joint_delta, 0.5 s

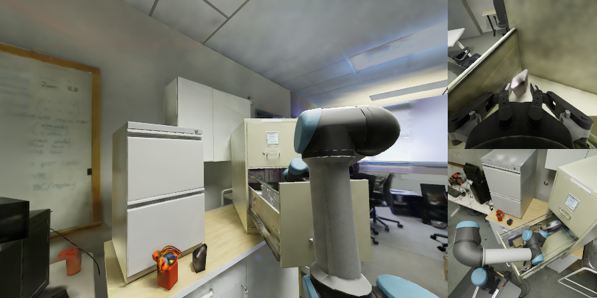R joints -229 -83 105 -75 -122 152, 242 -280 225, -74 4 -67, 13 99 -9, 45. Camera -33 511 543, 81 -59 3, -59 -81 -2

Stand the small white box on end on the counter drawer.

R498494514493499521501
